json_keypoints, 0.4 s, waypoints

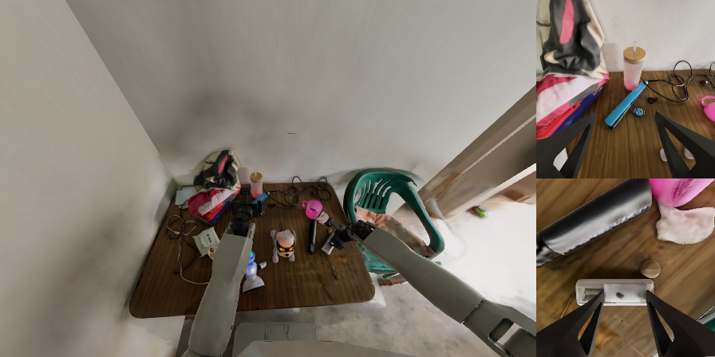R 503 -300 29, 22 24 -95, 73 -68 0, 62. L 604 149 220, 85 1 -53, 1 -100 0, 88. Base. Camera 158 58 865, 69 -1 -73, 0 -100 1
{"right": {"points": [477.2, -328.2, 142.5, 473.2, -271.4, 29.1, 533.3, -327.8, 28.7]}, "left": {"points": [502.2, 148.4, 284.1, 604.1, 95.2, 219.9, 603.3, 203.4, 220.2]}, "base": [0.0, 0.0, 0.000]}

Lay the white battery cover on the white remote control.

{"right": {"points": [477.4, -328.3, 142.6, 468.5, -267.1, 29.2, 538.2, -332.5, 28.7]}, "left": {"points": [502.3, 148.4, 284.2, 604.0, 105.8, 219.8, 603.4, 192.9, 220.1]}}
